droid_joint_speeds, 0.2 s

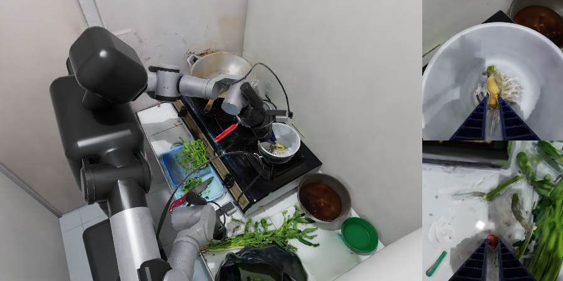R joints 10 -79 27 -137 -26 53 -34, 242 -315 14, 42 5 -90, 12 -99 0, 14. L joints -86 4 -39 -47 42 65 75, 559 -157 190, 50 -39 -78, -61 -79 0, 17. Camera 47 -612 1081, 27 52 -81, 89 -46 0

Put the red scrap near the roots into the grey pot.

[-0.63, 0.03, -0.09, -0.20, -0.46, 0.65, 0.04, 0.92, 0.08, 0.18, 0.04, -0.38, -0.03, 0.14, -0.28, 0.74]
